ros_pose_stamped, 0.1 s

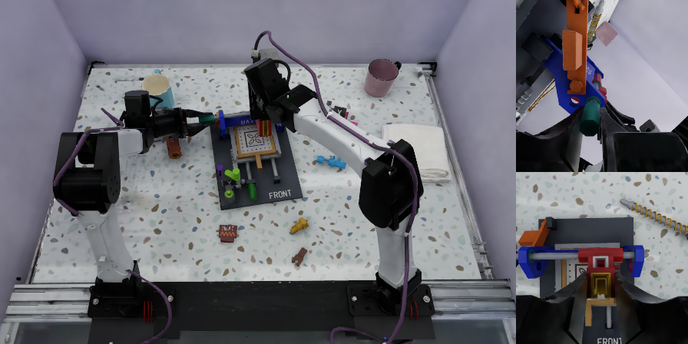R 451 -9 167, 75 13 -65, 16 -99 -1, 32. L 452 140 116, 47 -81 -35, 70 10 71, 18. Camera -168 10 949, 48 0 -88, -1 -100 0
right_pose: {position: {x: 0.4505, y: -0.0091, z: 0.1674}, orientation: {x: -0.906, y: -0.068, z: -0.417, w: 0.039}}
right_gripper: {position: 0.0320}
left_pose: {position: {x: 0.4517, y: 0.1399, z: 0.1161}, orientation: {x: 0.670, y: 0.477, z: -0.051, w: 0.566}}
left_gripper: {position: 0.0179}

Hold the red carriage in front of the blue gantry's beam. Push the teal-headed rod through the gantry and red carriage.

right_pose: {position: {x: 0.4505, y: -0.0087, z: 0.1675}, orientation: {x: -0.906, y: -0.067, z: -0.417, w: 0.039}}
right_gripper: {position: 0.0000}
left_pose: {position: {x: 0.4598, y: 0.1303, z: 0.1165}, orientation: {x: 0.667, y: 0.484, z: -0.039, w: 0.564}}
left_gripper: {position: 0.0000}
